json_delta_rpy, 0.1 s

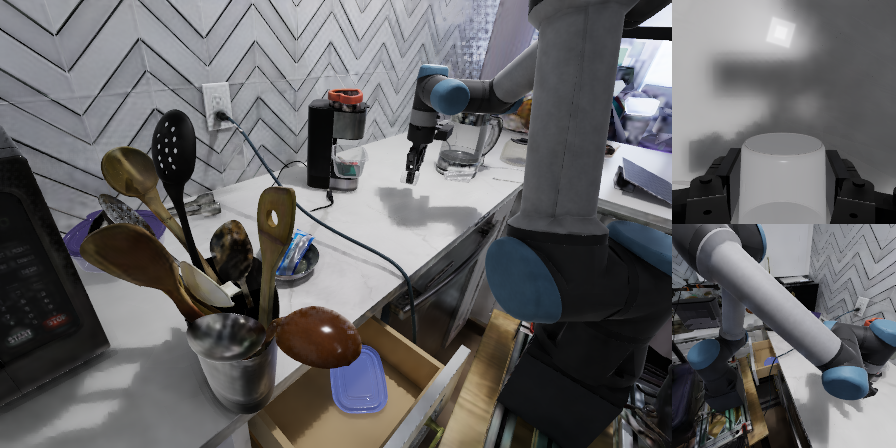R 526 -265 79, -1 2 -100, -27 96 2, 42. Camera 76 576 463, 56 -63 -53, -72 -69 6

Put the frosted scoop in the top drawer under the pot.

{"arm": {"position": {"x": -16.5, "y": 22.7, "z": 1.6}, "rotation": {"roll": 0.3, "pitch": 0.0, "yaw": -2.1}, "grip": 0.03}}
